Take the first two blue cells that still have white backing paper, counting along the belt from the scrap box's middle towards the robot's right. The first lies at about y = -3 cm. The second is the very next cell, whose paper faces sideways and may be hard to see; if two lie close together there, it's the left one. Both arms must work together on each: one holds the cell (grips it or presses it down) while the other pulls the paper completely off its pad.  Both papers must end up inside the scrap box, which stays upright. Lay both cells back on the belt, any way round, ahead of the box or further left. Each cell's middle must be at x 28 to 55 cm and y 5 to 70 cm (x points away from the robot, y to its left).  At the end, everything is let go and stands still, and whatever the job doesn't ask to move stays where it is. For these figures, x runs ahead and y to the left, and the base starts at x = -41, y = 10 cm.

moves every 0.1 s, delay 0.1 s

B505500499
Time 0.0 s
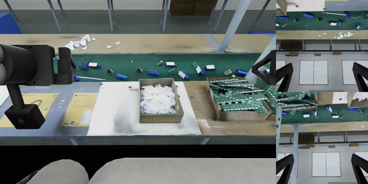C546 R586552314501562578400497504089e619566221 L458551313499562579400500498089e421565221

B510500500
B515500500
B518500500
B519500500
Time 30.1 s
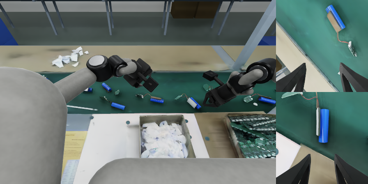C545 R577620347478593528588507547036e615533268 L509602364543581539433558453049e424567280

R500504500500502500500 L508500498501500498500
R499504501 L508500497501500498500
R499503500 L505501498
R499502500 L502501500
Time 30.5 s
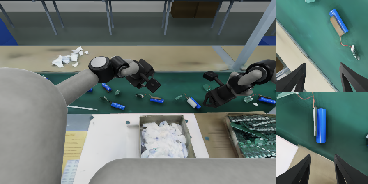C545 R578621347479593529589506545036e615534268 L512602364545580539434559454049e424568280

R499502499
R499502499
R499502499
hold
hold
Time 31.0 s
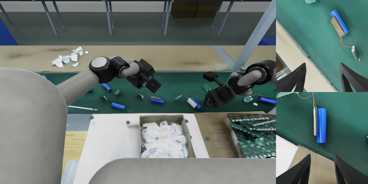C545 R578621347479593529589506545036e615534268 L512602364545580539434560454049e425568280

hold
R497511503500500500491
R495519505500500500491
R493522504
R496515503500499500500
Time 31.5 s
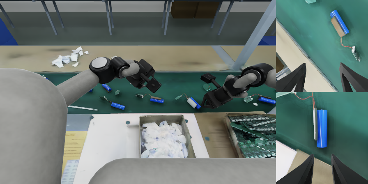C545 R576626348478593529589507545027e614537270 L512602364545580540434560454049e425568280

R499511503
R499510504
R497509503
R497508502
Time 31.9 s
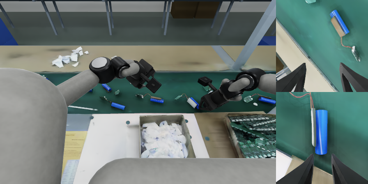C545 R575630349479593529589507545027e613541272 L512602364545580540434560454049e425568280

R499505502
R500506502
R499506503
R498507503
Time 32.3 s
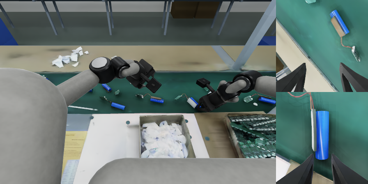C545 R575633350479593529589507545027e613543273 L512602364545580540434560454049e425568280

R498504502500498500473
R500501501500499500473
R501499500500499500482
R501499500500500499482
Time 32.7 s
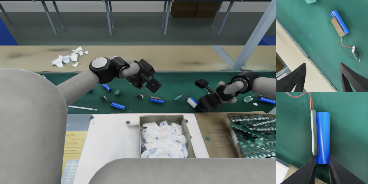C545 R574634351478593529589507546019e612544273 L512602364545580540434560454049e425568280

R501500500500500499482
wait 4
R499489500 L508495497501501498500
R498479501500499501490 L516491494502501496500
R489469504497498506490 L522490493504502494500
R487465507495497509490 L523491495504502494500
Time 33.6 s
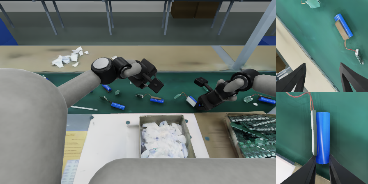C545 R572630351476593527588509547019e612543274 L516600362548578541436563456049e425569280

R488472507496498508490 L516496497503501496500
R483479508496498508490 L513498499503502495500
R472482509494497510490 L513500501503502495500
R468483510494496511490 L512502502503501495500
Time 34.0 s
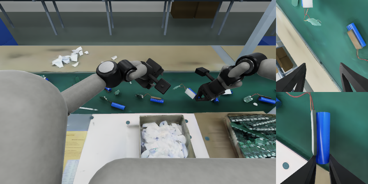C545 R567621354466592520585521548019e611540276 L523598362554572544441570460049e427572280

R466483514496497510490e489512517 L511505502503502496500
R467488513496497509490e487515518 L509507502502502496500
R467493510496497509490 L508507503502502497500
R478499503496498505490 L506504501
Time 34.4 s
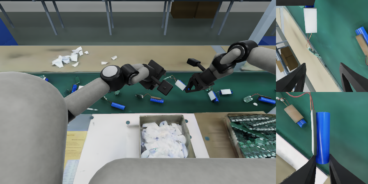C545 R557614360454588516580533550019e607543282 L526599363558567546444574463049e430575280

R484498505497498503490 L505503501
R485497506498499503490 L504502501
R483496507499499504490 L504503501
R486496505499499503490 L503502501
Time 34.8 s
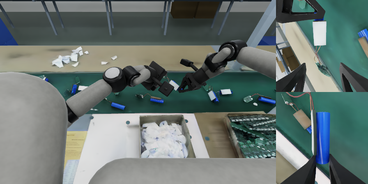C545 R548615361449585510577540550019e603546287 L528601364560566546445575464049e431577280

R490497504498499503490 L502502501501501499500
R492496503 L502501500
R493497503 L502502500
R492497503500499501490 L501502500
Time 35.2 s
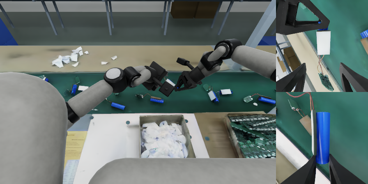C545 R544614363446584508575544550019e600547289 L529601365561564547446576465049e432578280

R493497504499499502490 L502502500
R494497504 L502502500
R497497502 L502501499
R498498500
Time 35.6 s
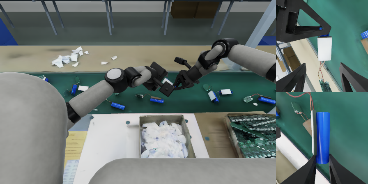C545 R542614364444583507574545550019e599548291 L529602365561564547446576465049e433578280

R500498500
hold
R500498500
hold
hold
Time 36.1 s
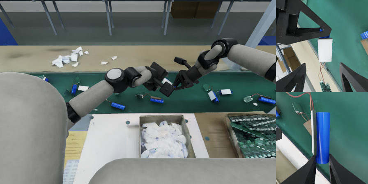C545 R541614364444583506574546550019e599548291 L529602365561564546446576465049e433578280

hold
hold
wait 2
L506508504
L511514508500498500500
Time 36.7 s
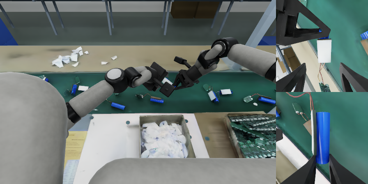C545 R542614364444583507574545550019e599548291 L530602365561565546445576465049e433578281

L513514508
L510507506
L506506507501498499500
L505507506
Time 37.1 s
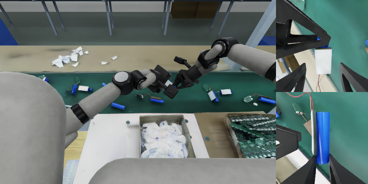C545 R542614364444583507574545550019e599548291 L534607367560564547445576465049e438581282

L505506505
L504505505
L503503505
L504503504
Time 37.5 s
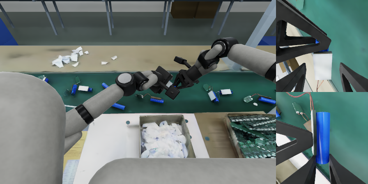C545 R541614364444583506574546550019e599548291 L536609369560564548446577465049e440582283

L504504504
L503504504
L502502503500499500494
L500500503500499500494
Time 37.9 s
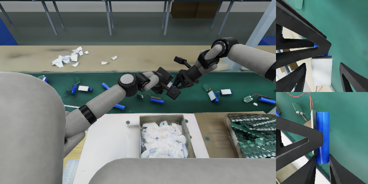C545 R541614364444583506574546550019e599548291 L537611370560564548446576465048e442583284

L500499501500499500488
L499499502500499500488
L499499501500500500488
L499500501500500500488
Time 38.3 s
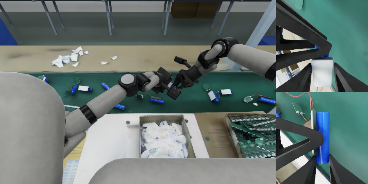C545 R541614364444583506574546550019e599548291 L538611370560564548446577465031e442583284

L499500502500499500489
L499500502500499500492
L499500501500500500494
L499500501500500500494
